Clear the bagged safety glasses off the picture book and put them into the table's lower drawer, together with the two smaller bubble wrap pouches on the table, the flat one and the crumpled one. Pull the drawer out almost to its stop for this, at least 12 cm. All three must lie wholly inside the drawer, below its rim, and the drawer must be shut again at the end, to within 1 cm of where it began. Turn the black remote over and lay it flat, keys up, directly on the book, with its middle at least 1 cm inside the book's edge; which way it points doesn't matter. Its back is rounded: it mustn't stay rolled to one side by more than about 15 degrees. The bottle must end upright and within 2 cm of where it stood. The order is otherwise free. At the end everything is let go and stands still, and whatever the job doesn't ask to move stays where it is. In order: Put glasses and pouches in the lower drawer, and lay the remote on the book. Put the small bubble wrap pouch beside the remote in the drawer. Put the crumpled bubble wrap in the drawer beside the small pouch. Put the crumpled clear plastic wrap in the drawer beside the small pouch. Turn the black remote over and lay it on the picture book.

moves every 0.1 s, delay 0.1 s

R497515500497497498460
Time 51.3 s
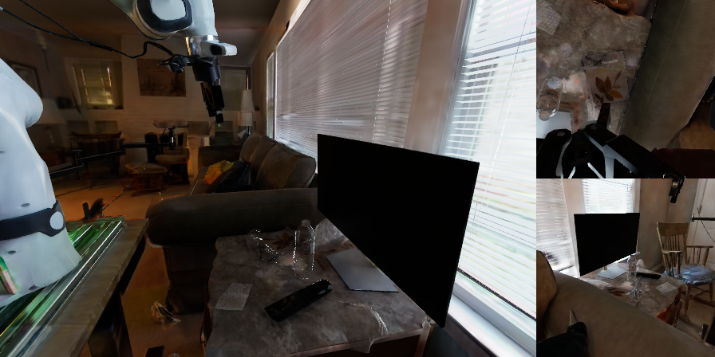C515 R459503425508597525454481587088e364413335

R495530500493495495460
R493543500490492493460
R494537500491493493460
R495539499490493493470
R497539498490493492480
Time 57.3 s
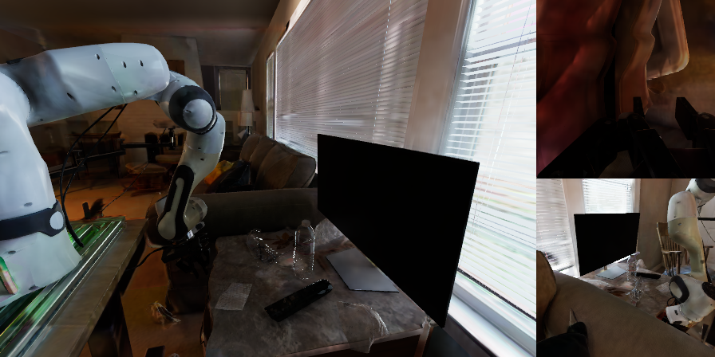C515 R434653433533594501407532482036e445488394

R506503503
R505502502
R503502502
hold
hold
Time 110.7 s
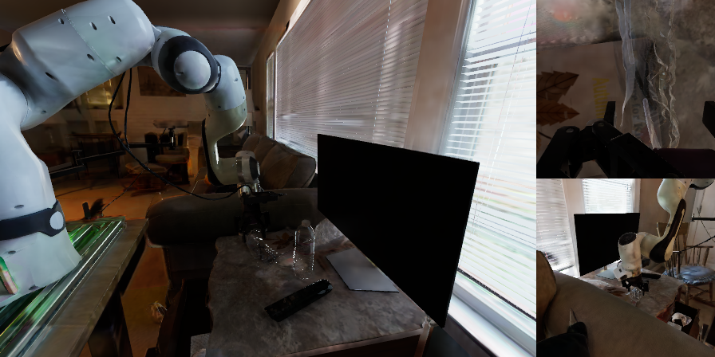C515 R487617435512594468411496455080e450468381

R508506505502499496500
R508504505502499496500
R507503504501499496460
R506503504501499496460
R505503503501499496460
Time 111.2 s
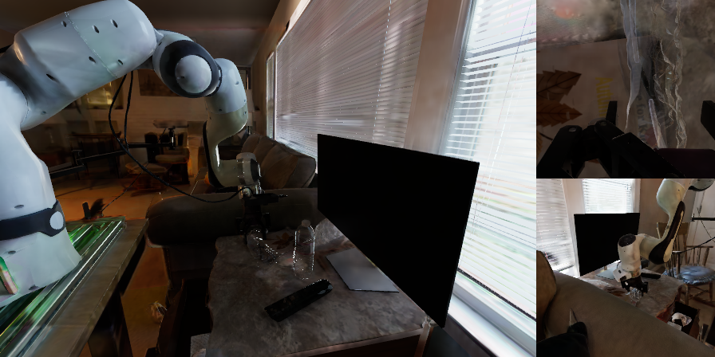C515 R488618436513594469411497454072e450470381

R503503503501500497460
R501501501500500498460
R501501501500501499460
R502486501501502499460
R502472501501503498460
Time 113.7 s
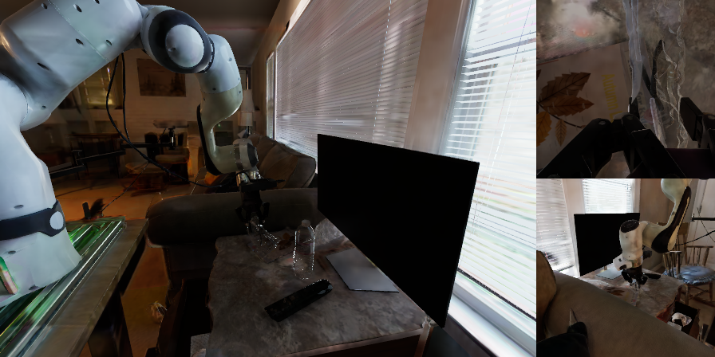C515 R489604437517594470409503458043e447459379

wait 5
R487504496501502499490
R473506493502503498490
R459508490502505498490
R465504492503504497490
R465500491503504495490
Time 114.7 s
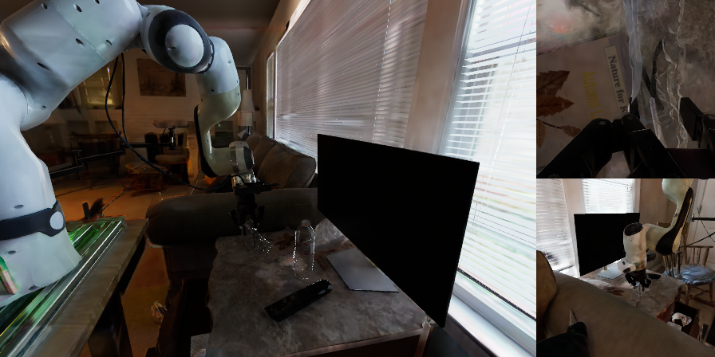C515 R481607435514594469408501460043e447458379

R465498490503504493490
R460498488504504493490
R468497490503503494490
R467497489503503494490
R465498489504504494490
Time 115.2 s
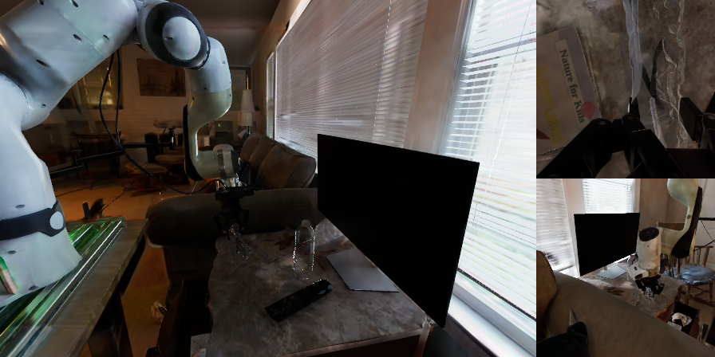C515 R467609431515594470407503465043e444455380

R460499488505504493490
R468498490504503494490e483483509
R467498490504503494490e482483510
R465499490504504494490
R460500489505504494490
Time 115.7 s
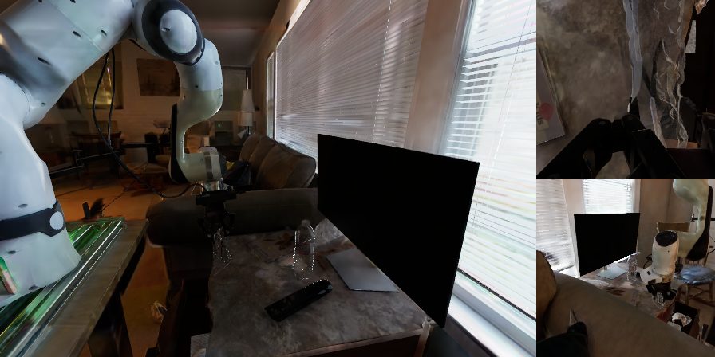C515 R453612427517594471405507470043e440452383

R468499491504503495490
R469505491505504495490
R470512491505505494490
R467519490506506494490
R473516493505505496490
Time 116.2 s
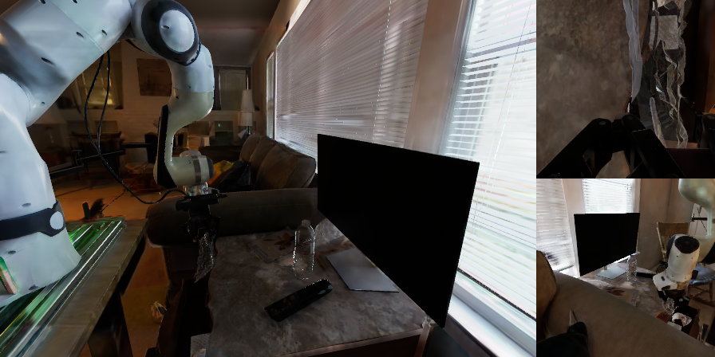C515 R441615424519594472404512474043e437452386

R479526496505505496490
R487536499505506496490
R489546500506507496490
R492540503505505497490
R494544505505505498490
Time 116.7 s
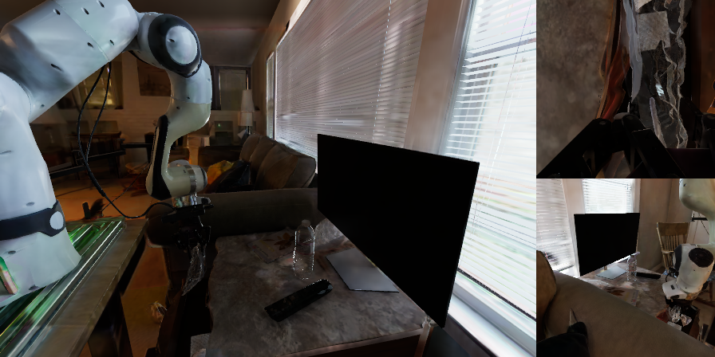C515 R435625420522594473403518481043e437459393

R497547507506506497490
R499552508507506497490
R498544507506505498490
R497547507505505498490e498542518
R498549508506505498490e496544518
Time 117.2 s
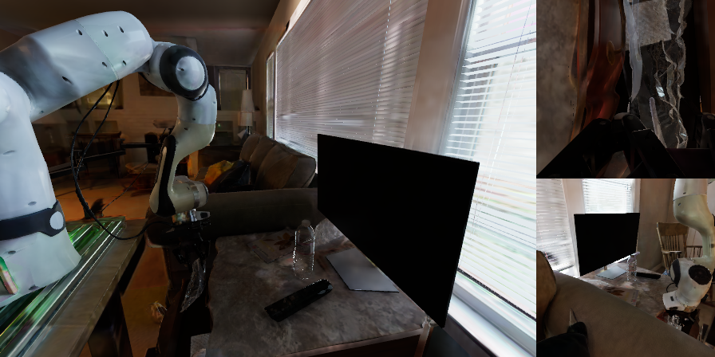C515 R435638420523594474403521487043e438470397

R498550508506505497490
R498553508506505497490
R498554507506505498490
R498543507506503499490
R499540507505503499490
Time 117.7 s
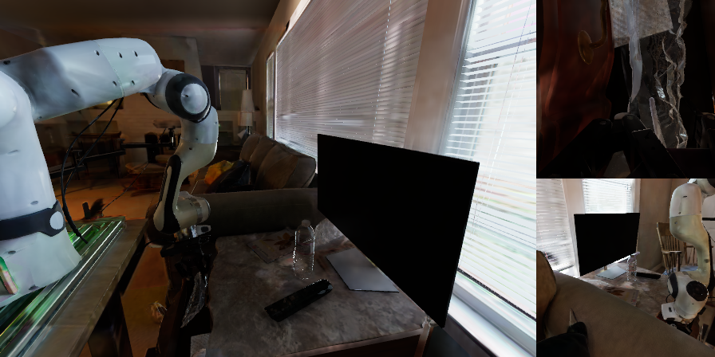C515 R435654420525594476403525494042e438485402

R499535507505502499490
R499533508505502499490
R497525507505501500490
R497523507505501500490
R497520506505501500490
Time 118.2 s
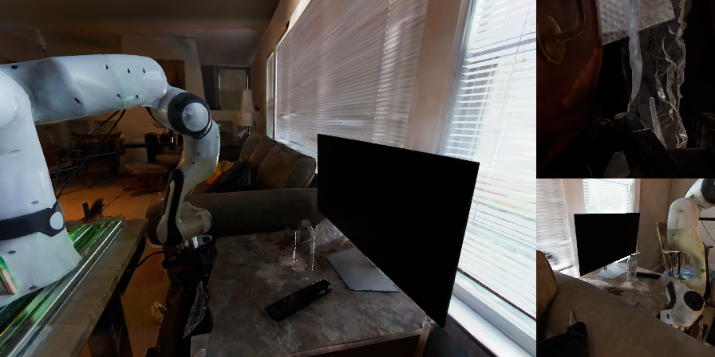C515 R436663420525594476403525496042e438494402

R497519506505501500490
R497518505504501500490
R496517505504501500490
R496517505504501500490
R496517505504501500490
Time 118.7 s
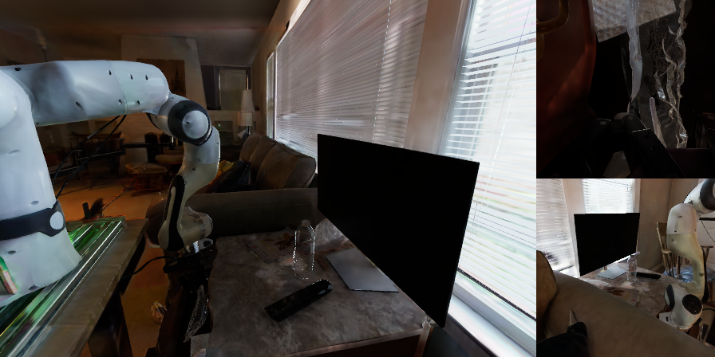C515 R437667420526594477403526498042e438498402

R496514505504501500490
R496511505504501500490
R495508505504500500490
R495507505504500500516
R495506504504500500516
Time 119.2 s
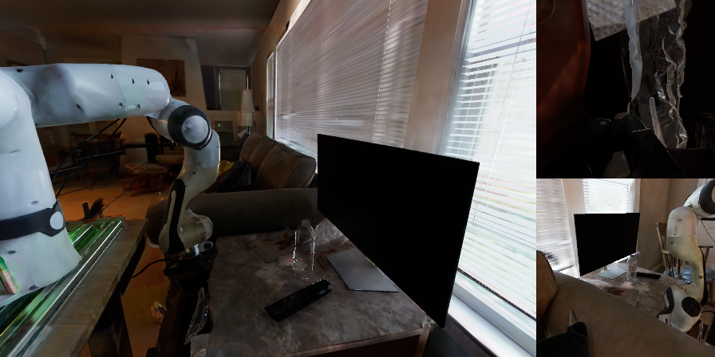C515 R437670421526594477403526499042e437501402

R495506504504500500516
R496505503503500500511
R497504502
R499502501
hold
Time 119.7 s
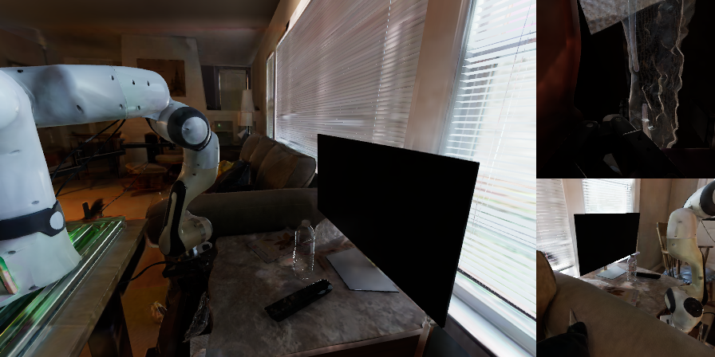C515 R435671422526595480403526499058e437502402

hold
hold
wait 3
R497476500500499501500
R495452500499498503500
R482446503502500507500
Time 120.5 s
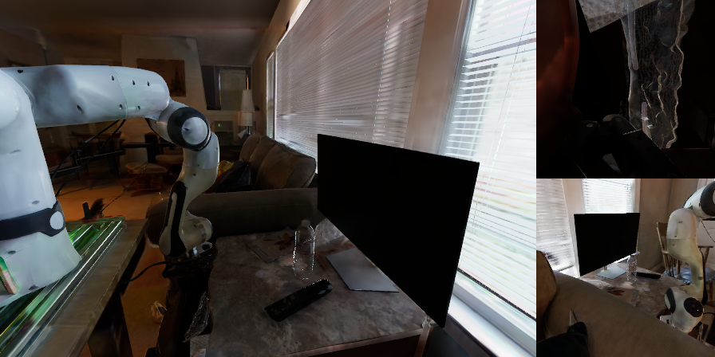C515 R435671422525595481403526499058e437501402

R470446505505503510500
R465456503506504511500
R459469501507507513460
R455480501508509514460
R459487502507510513460
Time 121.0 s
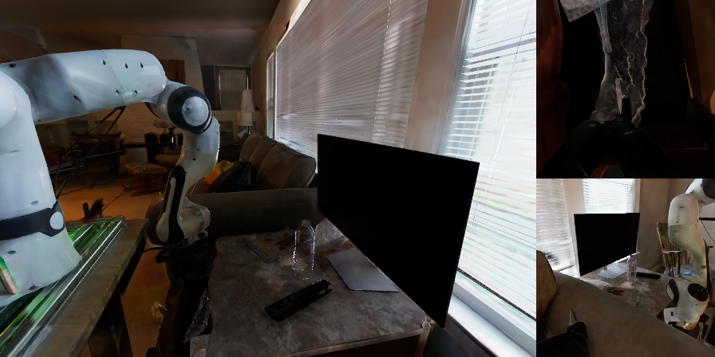C515 R425658426513598488401514504051e439490401

R458490504507511513464
R456492508508512514474
R459494508507511513483
R461505508507511513493
R462516509507511513500
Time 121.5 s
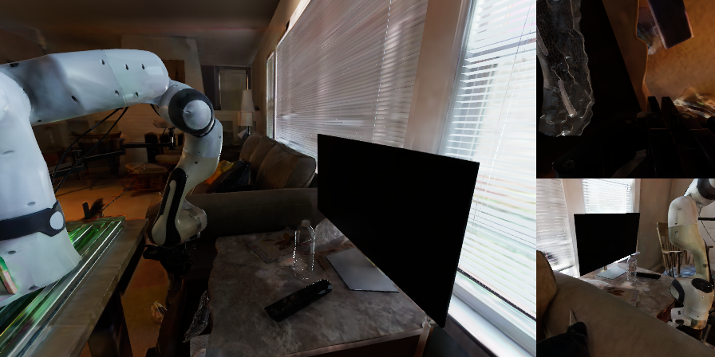C515 R410656428496600497402497517009e442492397

R472516509506508510500
R485527509504506507500
R497535509503504504500
R508530511502503501500
R515524511
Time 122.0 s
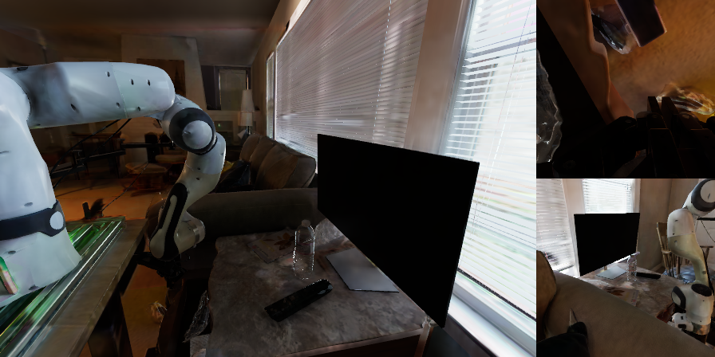C515 R403663429487599502404487525009e445502394

R525514512500504496500
R534506512499506492500e497499504
R542502513497509486500e495491508
R552500514496512481500
R559498515497513476500
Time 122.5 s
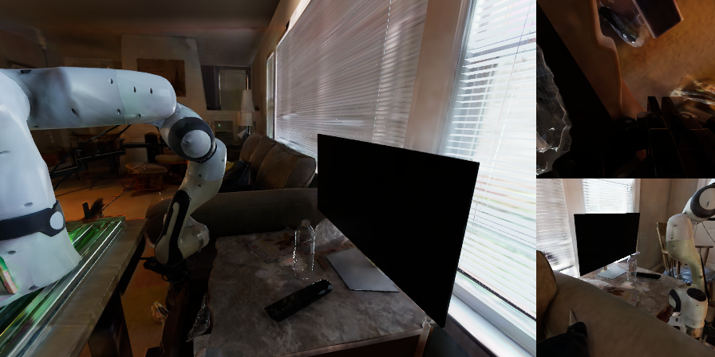C515 R410669431493600502405493531009e444506394

R561495516498514473500
R560494515501513472500
R559492515502512472500
R555491514503511474500
R553491513504510476500
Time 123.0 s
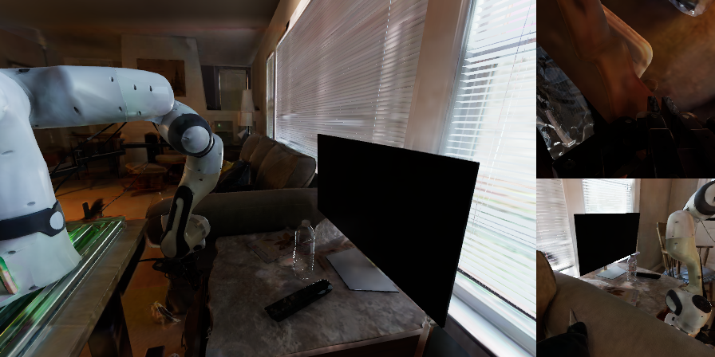C515 R428670435525597500415522548009e440504398

R546491512503507481500
R540491510503505486500e492493509
R536491509502503489500e494493507
R535492508501502491500
R528491507501501493500
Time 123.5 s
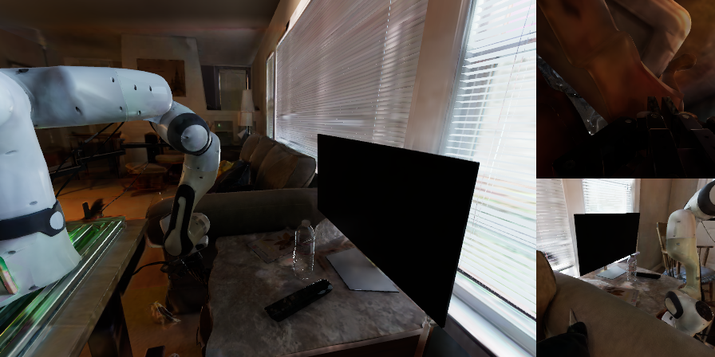C515 R439670437538592501422532554009e438504401

R522491506500500494500
R516492504500500495500
R516492504500500495500
R506491502499499497500
R497490500499498500500
R488483499498497502500
R479477496497497505500
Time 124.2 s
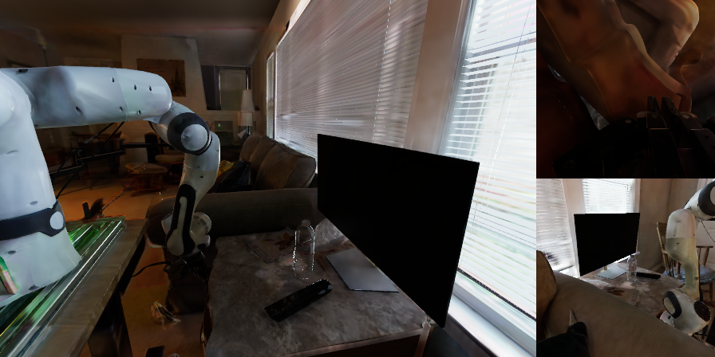C515 R440670438539592501423532555009e438503401

R478459495496496507500
R480443494496496508500
R486449493496497506500
R491461491496498504500
R492476489496499503500
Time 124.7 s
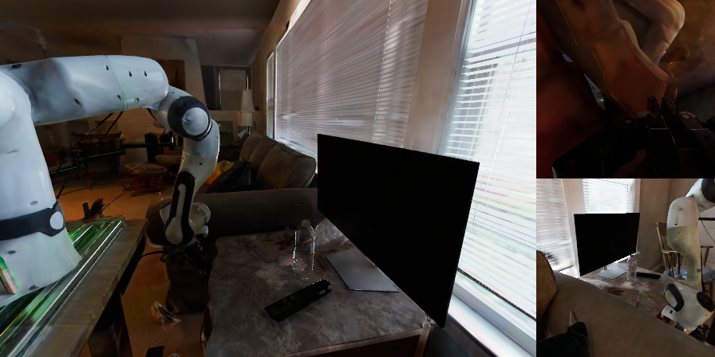C515 R437659440535594502420529552009e438494402

R490488487496500504500
R490493488496500504500
R491495490496500503500
R494494493497499503500
R497495497
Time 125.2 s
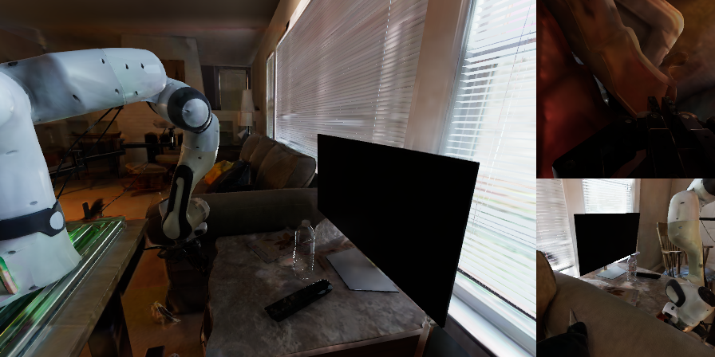C515 R435655437533594500419529551009e439489401

R499496500
R500498501
hold
hold
hold
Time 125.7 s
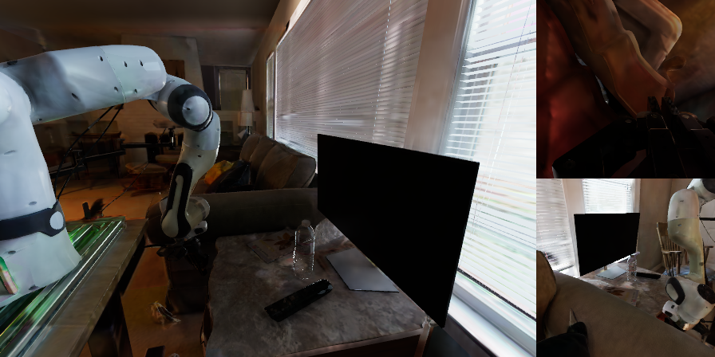C515 R434654437532595499418528550009e440487400

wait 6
R496479501499498501500
R492456502498496502500
R493433501497491503540
R497417499497486503540
R507413491498481502540
R515415483498478502540
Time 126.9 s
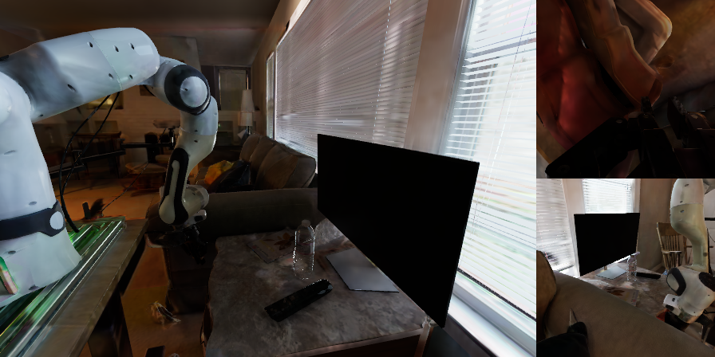C515 R432637440527596501411525539030e438472397

R528426467498483504540
R539436454497489505536
R542452449497496505527
R539465450497501505518
R533474455497504504509
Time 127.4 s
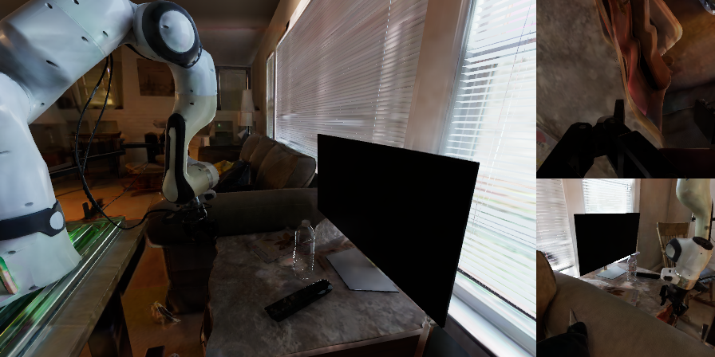C515 R443617430522598503406520526071e438453387

R521483468498503503500
R520485471498503503500
R523485470498504503500
R528484466498505503500
R523486471499504502500
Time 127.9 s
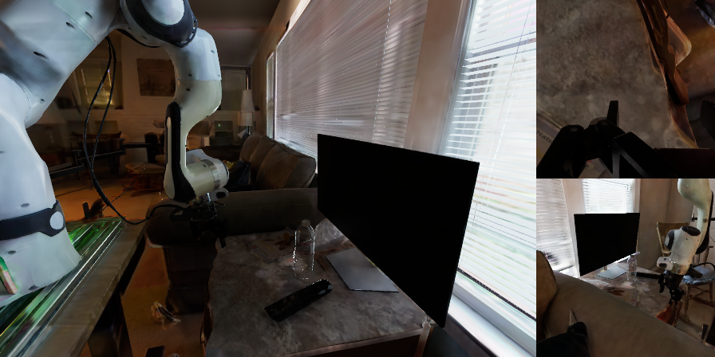C515 R453612419517599499406516531076e439447378

R524486469499505503500
R525487467499506503500
R529487463499507503500
R523489470500506502500
R523489468500507502500
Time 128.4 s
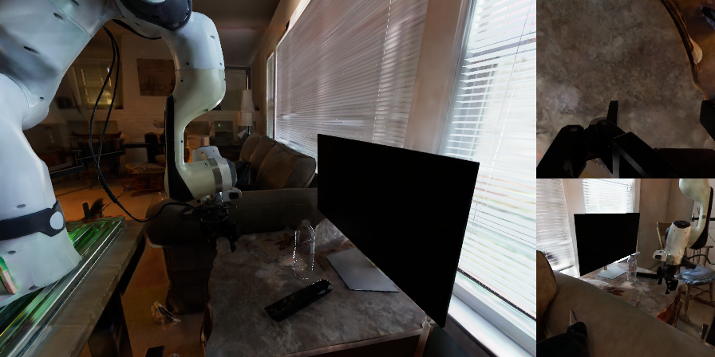C515 R465608408513599497409513539076e441444370

R524490467500508503500
R528490464500509503500
R521491471501507502500
R522493470501507502500
R522494469502509502500
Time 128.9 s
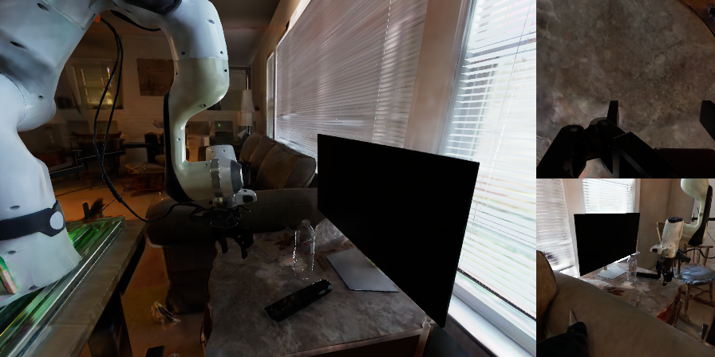C515 R475606398510599497413511548076e443442362

R526495467502511502500
R520495474502508501500
R523497473502509501500
R526499473503511501500
R531500470503513501500
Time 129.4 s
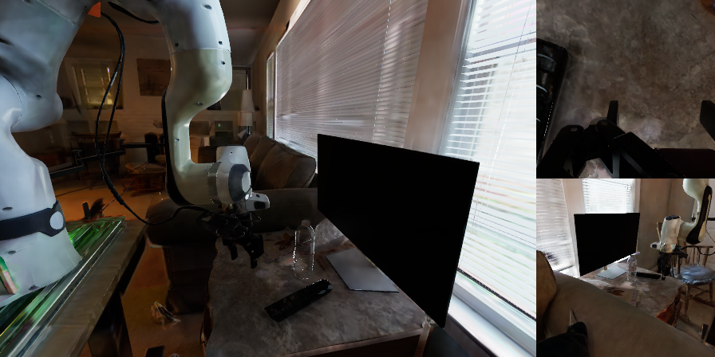C515 R484605386508600498420507560076e445442352

R525501476502510501500
R526504475503511501500
R527507474503512501500
R530509473503513501500
R526510477503511501500
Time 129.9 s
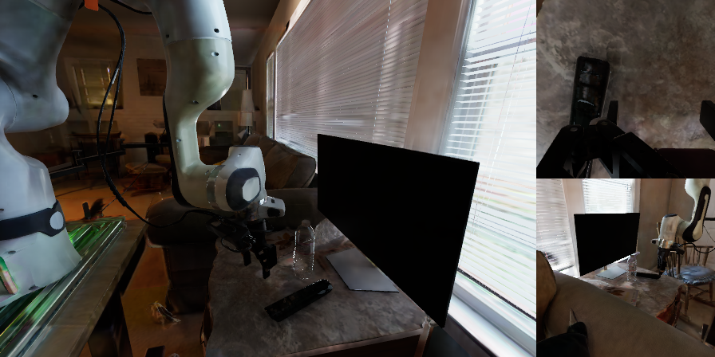C515 R494604377508600501430505571076e447443344

R523510480503510501500
R520510483502508502500
R518509486502507502500
R516509487501506502500e506511487
R513508488501505501500e506510490
